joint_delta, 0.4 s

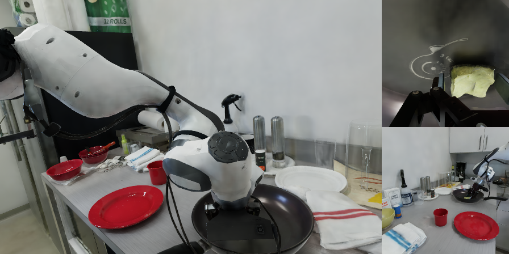R joints -21 39 -11 -99 57 136 -110, 649 -271 22, 41 33 -85, -63 78 0, 66. Camera 206 -624 441, 66 71 -23, 70 -70 -12

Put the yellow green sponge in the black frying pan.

R484507516517497491500499
